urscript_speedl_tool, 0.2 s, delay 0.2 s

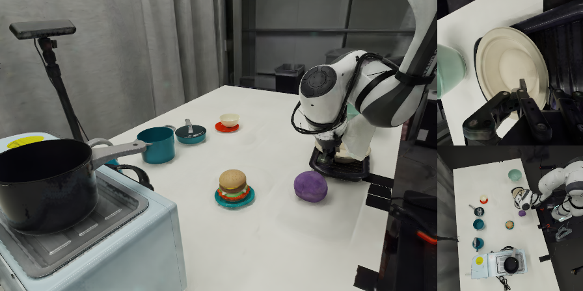R 321 406 705, 40 77 50, -48 64 -60, 29. Camera 441, -2 46 89, 100 4 0

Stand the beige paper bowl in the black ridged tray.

speedl(in_tool([0.000, -0.002, -0.108, 0.00, 0.00, 0.00]), a=5)
rq_move(173)
